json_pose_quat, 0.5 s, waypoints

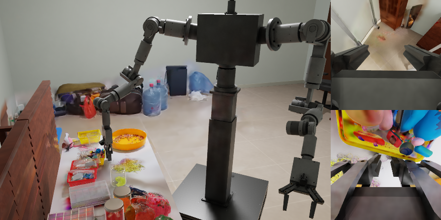R 387 -619 24, 1 0 -100, -62 -79 -1, 22. L 699 463 223, 74 -1 -67, -2 -100 0, 74. Base. Camera 1672 419 930, -84 -42 -34, -45 89 0
{"right": {"position": [0.387, -0.619, 0.024], "rotation": [0.002, -0.945, 0.327, -0.005], "gripper": 0.022}, "left": {"position": [0.699, 0.463, 0.223], "rotation": [0.003, 0.914, -0.011, 0.405], "gripper": 0.074}, "base": [0.000, 0.000, 0.000]}

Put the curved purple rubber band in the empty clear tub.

{"right": {"position": [0.387, -0.618, 0.021], "gripper": 0.030}, "left": {"rotation": [0.003, 0.914, -0.010, 0.405]}}
